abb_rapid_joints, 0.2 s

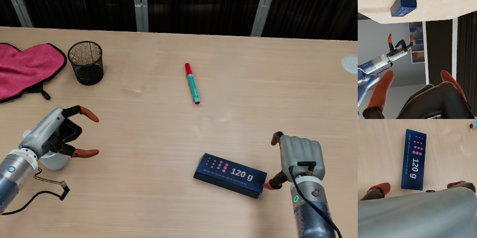R joints 22 -98 15 -112 -43 86 -62, 358 -210 127, 21 43 -88, 97 -22 13, 90, tips -9 78 137, -13 154 143, -21 86 87, -36 86 75, -51 88 65. L joints -26 -84 -9 -97 69 60 -17, 380 175 180, 16 -97 -16, 99 15 8, 66, tips 30 80 126, 47 135 138, 40 78 83, 51 81 67, 66 79 55. Camera -1 -2 861, 54 0 -84, 4 -100 2
T_ROB_R: MoveAbsJ [22.5,-97.7,15.4,-111.8,-42.6,85.7,-61.9], vmax, fine, tool0;
T_ROB_R: g_MoveTo 90.1;
T_ROB_R: Set_thumb [-8.9,77.9,136.7];
T_ROB_R: Set_index [-13.2,154.2,143.1];
T_ROB_R: Set_middle [-21.5,85.9,87.4];
T_ROB_R: Set_ring [-35.9,86.4,74.9];
T_ROB_R: Set_little [-51.0,87.7,64.9];
T_ROB_L: MoveAbsJ [-25.9,-83.7,-9.5,-97.3,69.1,60.0,-17.4], vmax, fine, tool0;
T_ROB_L: g_MoveTo 65.8;
T_ROB_L: Set_thumb [30.4,80.4,126.3];
T_ROB_L: Set_index [47.3,135.5,138.4];
T_ROB_L: Set_middle [39.5,78.2,83.4];
T_ROB_L: Set_ring [50.9,80.6,66.7];
T_ROB_L: Set_little [65.5,78.8,54.7];

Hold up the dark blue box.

T_ROB_R: MoveAbsJ [25.9,-103.2,18.5,-109.1,-37.7,87.0,-65.0], vmax, fine, tool0;
T_ROB_R: g_MoveTo 87.9;
T_ROB_L: MoveAbsJ [-28.4,-88.3,-10.8,-93.8,68.5,57.5,-21.3], vmax, fine, tool0;
T_ROB_L: g_MoveTo 59.6;
T_ROB_L: Set_index [47.3,134.4,138.4];
